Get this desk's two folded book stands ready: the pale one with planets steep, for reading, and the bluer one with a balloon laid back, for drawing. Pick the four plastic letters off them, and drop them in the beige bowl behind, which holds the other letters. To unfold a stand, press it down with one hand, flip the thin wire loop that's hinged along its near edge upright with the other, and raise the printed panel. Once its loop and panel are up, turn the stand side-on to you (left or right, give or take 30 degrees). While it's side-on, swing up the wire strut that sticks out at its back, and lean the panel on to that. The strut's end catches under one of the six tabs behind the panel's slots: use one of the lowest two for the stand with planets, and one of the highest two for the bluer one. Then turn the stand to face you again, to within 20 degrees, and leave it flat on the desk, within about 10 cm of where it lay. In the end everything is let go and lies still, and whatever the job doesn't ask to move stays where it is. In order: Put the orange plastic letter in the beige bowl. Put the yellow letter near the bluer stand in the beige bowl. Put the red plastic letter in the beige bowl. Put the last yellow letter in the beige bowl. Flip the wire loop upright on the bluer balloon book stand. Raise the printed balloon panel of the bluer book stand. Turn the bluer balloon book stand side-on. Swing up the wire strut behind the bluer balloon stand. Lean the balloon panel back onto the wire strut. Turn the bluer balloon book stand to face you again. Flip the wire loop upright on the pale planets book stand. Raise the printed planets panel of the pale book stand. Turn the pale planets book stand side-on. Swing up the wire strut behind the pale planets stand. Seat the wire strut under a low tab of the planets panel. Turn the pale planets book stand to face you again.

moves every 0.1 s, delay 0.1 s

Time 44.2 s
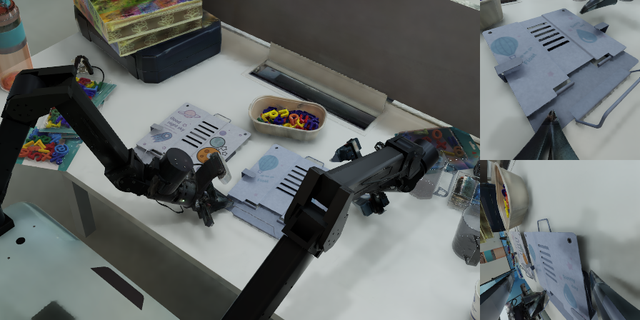C544 R559748495453563561542577452086 L500760484581553525529500404000

R500495503504501503500 L495508499500501503500
R499495502503500502500 L495508499500500503500
R498492501 L495508499499500504500
R497494501 L495508499499500504500
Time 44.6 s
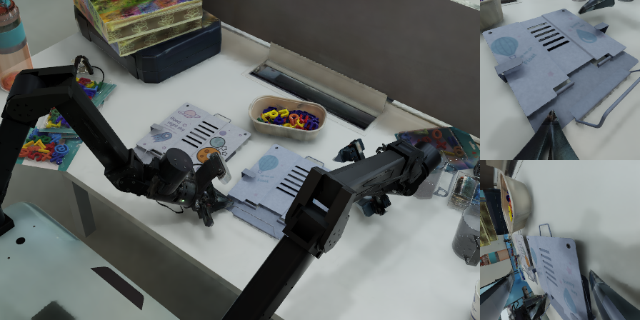C544 R560748496453562563540579453086 L500760484581553525529500404000

R497494500 L495509499499500504500
R497494500 L495509499500500503500
R498495500 L495509499500500503500
R499497500 L495508499499500503500
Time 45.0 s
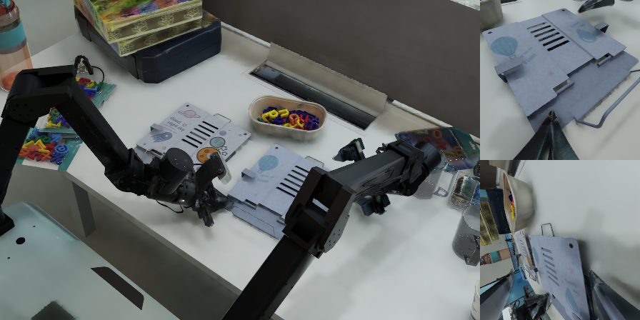C544 R559747496452560564539580454086 L500760484581553525529500404000

L495508500499500503500
L495509499499500504500
L495508499499500504500
L495509499500500504500
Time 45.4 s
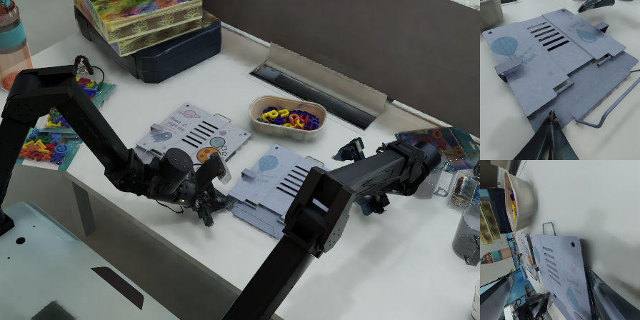C544 R559747496452560564539580455086 L500760484581553525529500404000

L495509499500500503500
L495508499499500503500
L495508500499500503500
R499506499 L495508499500500503500
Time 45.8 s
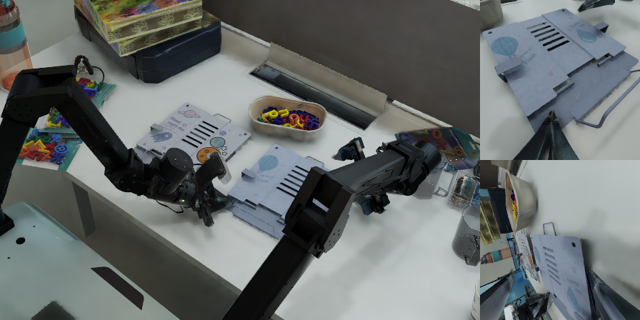C544 R559747496452560564539580455086 L500760484581553525529500404000

R498512499 L495508499500501503500
R498515500 L495508499499500503500
R498514502 L495508499499500504500
R495508505 L495509499499500504500
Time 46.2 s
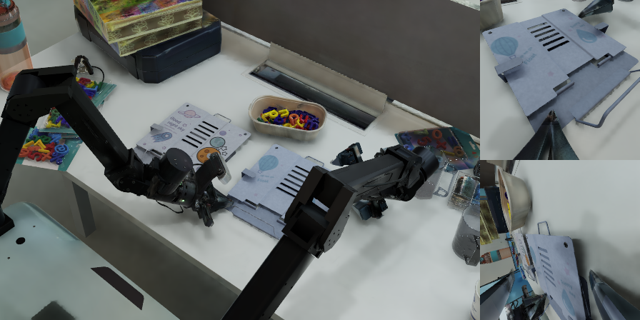C544 R558751495452560564539580455086 L500760484581553525529500404000

R491504508 L495509499500500503500
R486501511 L495508499500500503500
R484500512 L495508499499500503500
R488492506503497494500 L495508499499500504500
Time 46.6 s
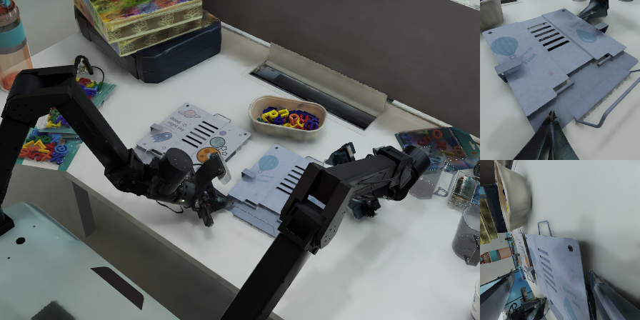C544 R554752498451559564539581456086 L500760484581553525529500404000

R492486500507492489500 L495508499500500504500
R492476495510487486500 L495509499500500503500
R489472493512485486500 L495509500499500503500
R488471491512485486500 L495508500499500503500
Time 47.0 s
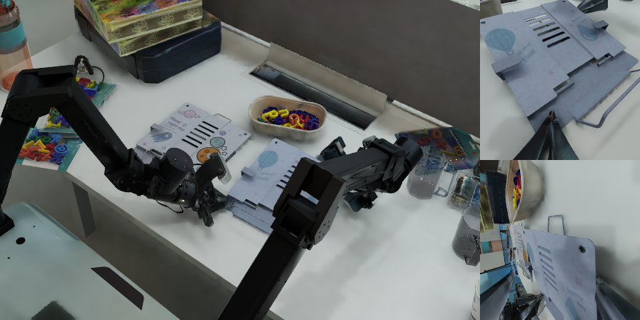C544 R550745497452560563555577469087 L500760484581553525529500404000

R487471490513485486500 L495508499499500504500
R486472487513485486500 L495508499499501504500
R485473485514484486500 L495509499500501504500
R484475483514484486500 L495509498499501503500
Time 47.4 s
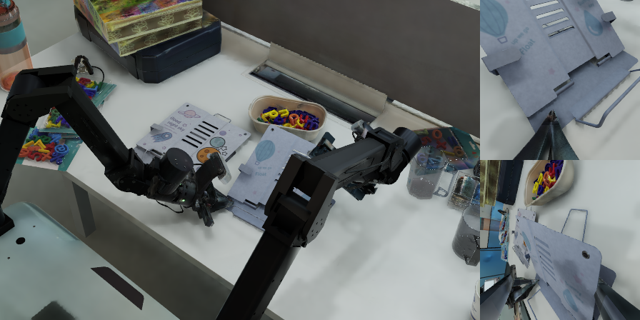C544 R546735491451560563572568491087 L500760484581553525529500404000

R484476482513484487500 L495508498499500503500
R486480481513484487487 L495508498499500503500
R488484480513484487487 L495509499500500503500
R489487480513485488479 L495508499500500503500
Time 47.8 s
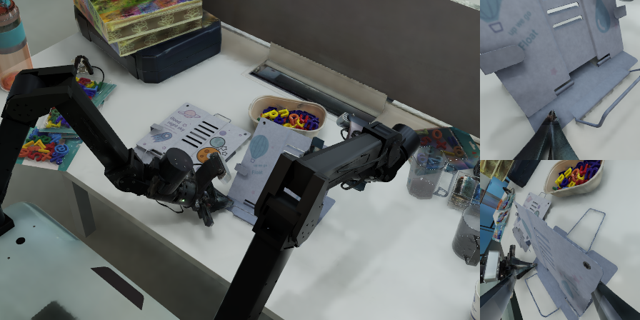C544 R542728484450560562583554514075 L500760484581553525529499404000

R489487480513485488485 L495508500500500504500
R489487480513484488479 L495508500499500504500
R489488480513484487486 L495509500499500504500
R489491479512484488479 L495509499500500503500
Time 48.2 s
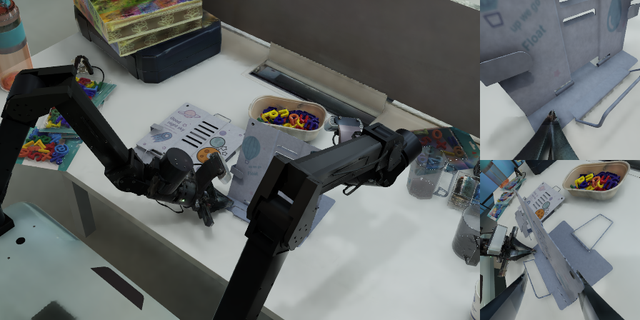C544 R539724476449559562586535537049 L500760484581553525529500404000

R489493478512485488485 L495508498500501503500
R489495477511485488479 L490495494500500503500
R490497478510486488486 L486485491499500503500
R493499485507490492492 L489485493
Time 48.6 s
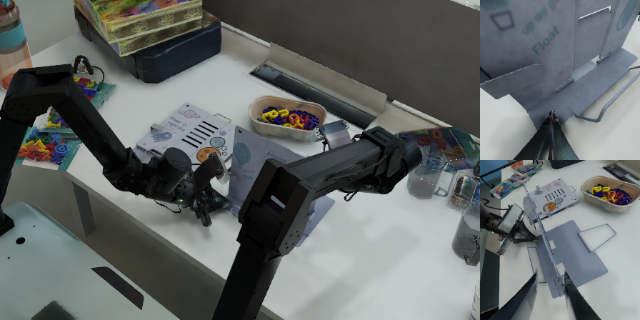C544 R536721469448559562582516554026 L497760483580555524529500404000

R495502491505493495491 L494481492
R497503495504495496492 L497475491500500495500
R498503495503495497500 L499472490501500494500
R498503497501497498500 L506473496501499492500
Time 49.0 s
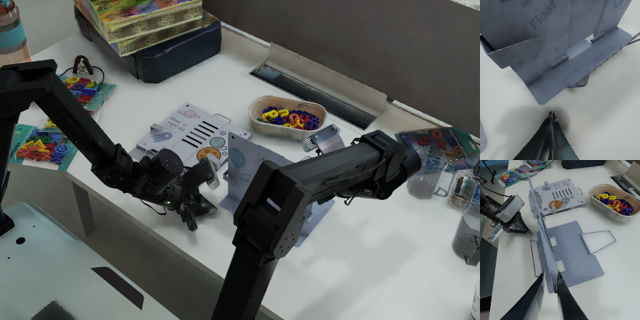C544 R535721465447559561577503563015 L490760479574564522527502404000

R498503497501498499500 L509471498501498490500
R499503497501498499500 L509471498500498490500
R499503498 L509469497500498489500
R499503498501498499500 L509470498501498489500
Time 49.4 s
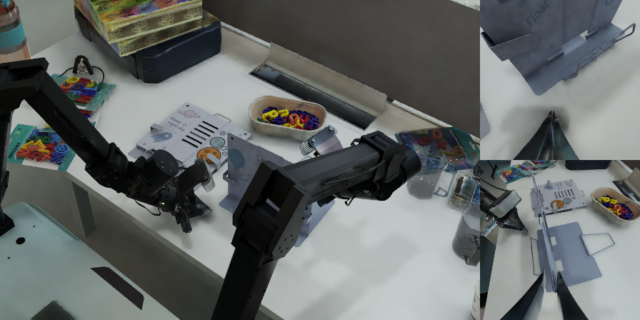C544 R535721464447559561575499566015 L488758477574564522527502404000

R499503497 L509471498501498490500
R498503497501498499500 L509471498500498490500
R498503497 L510471499500498490500
R499503498 L511473500500498490500
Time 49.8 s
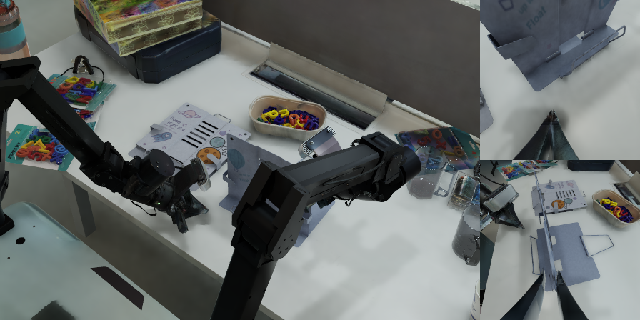C544 R534721464447559561574496567015 L486757475574564522527502404000

R499502499 L513475501501498490500
R499502499 L513476502501498489500
R499503499 L514476502500498489500
R499502499 L514475502500498489500
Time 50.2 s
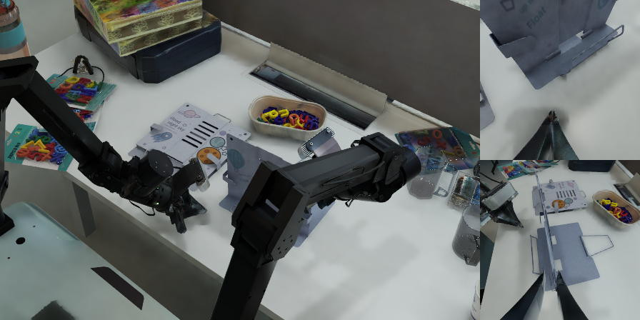C544 R534721463447559561574496568015 L486757475573564523527503404000

R499502500 L515474502500498489500
L513479502500499491500
L508487501500500494500
L504493500500500497500
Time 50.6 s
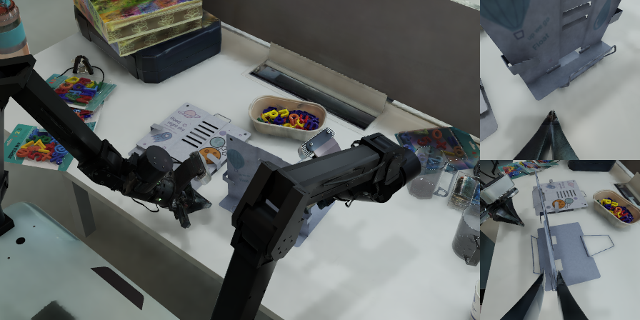C544 R534721463447559561574496568015 L489751476578558524529501404000

L502496500
hold
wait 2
R499503502 L494497500498498503520
R497505505498500501500 L488495500496496506520
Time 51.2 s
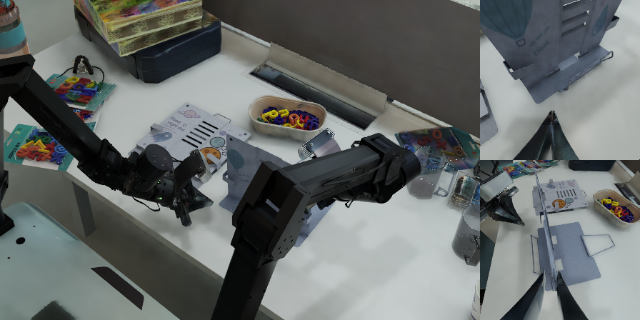C544 R534721463447559561574497568015 L489750476579557524529500404002

R498504505499500501484 L480495505494494509515
R499502503499500500484 L475497509494493511500
R497500498500505499492 L473499513494494512500
R494501495499511499500 L473500516494494511500
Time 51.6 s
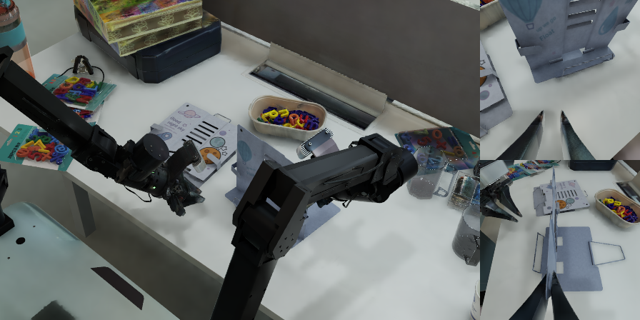C544 R533722464446558561574498567004 L483746478572565525535497407020

R491500494499517499500 L473501517493494511500
R490500496498521499500 L474501517493494511500
R490500498498523498496 L475502518493494511500
R491500500499523498496 L476503517493495511500
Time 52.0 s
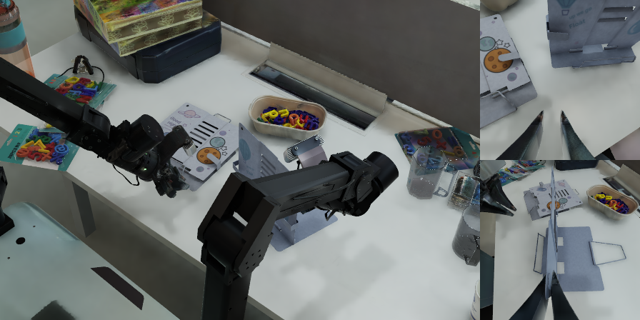C544 R527722461458558570586500552004 L475745485562574526544495410020

R493500503499524498496 L476503518493495511500
R493499504499525498496 L476503518493495511500
R493499505499525498496 L476503518493495511500
R494499506499526498496 L477504518493495511500
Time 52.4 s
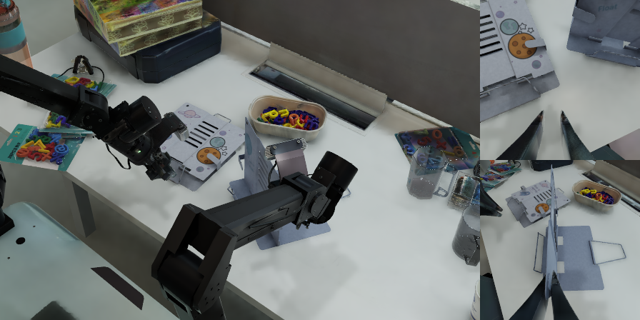C544 R519722461480559578597500525004 L467744494550583524552493415020

R495499508500527498496 L477504519493495511500
R496499509500527498496 L478505519493495511500
R497499510500527499496 L478507519493495512500
R497499510500527499496 L478508519493496512500
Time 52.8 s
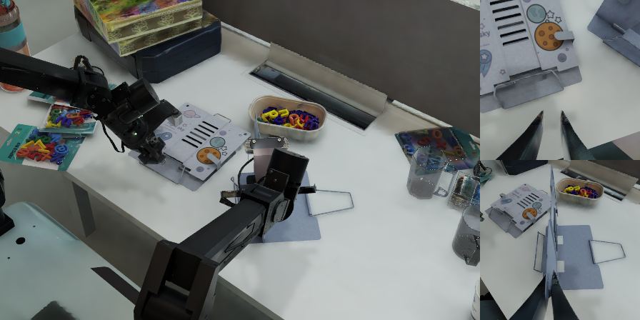C544 R513722464499560580600499503004 L461744502541589521559492420020

R496499511500528499496 L478508519493496512500
R496499512500528498496 L479509519492496512500
R497499513501528499496 L480510519492495511500
R498499513501528499496 L481511519492495511500
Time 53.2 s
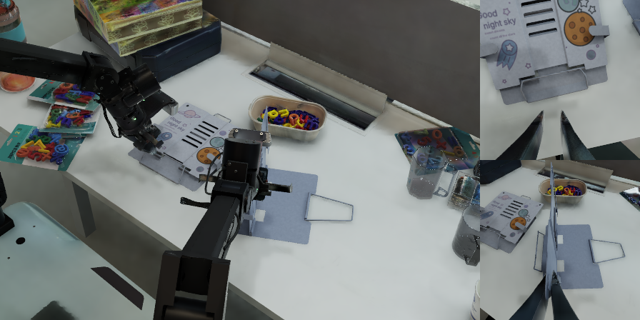C544 R507722470524560576596497472004 L454746512527595517566494426020

R498499513501527499496 L483513519492495511500
R498499512501525499496 L486514516492496511500
R501499508501519499496 L490512509494498508500
R502499507501517499496 L493511504494498507500
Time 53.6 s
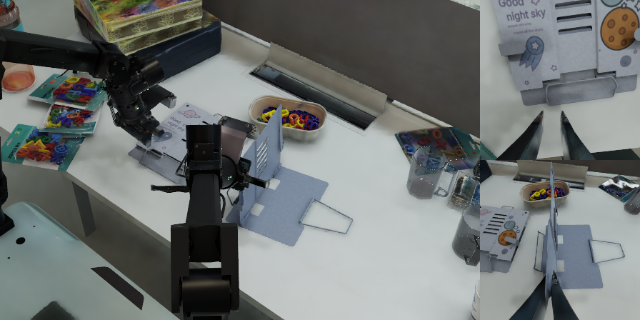C544 R503722475541560569587497451004 L450749519517598513571497430020

R502499508501516499496 L496510502494498507500
R501499507501516499496 L496511501495497507500
R501499505501513499496 L495509499495497506500
R501499504501512499496 L495506498496498504500
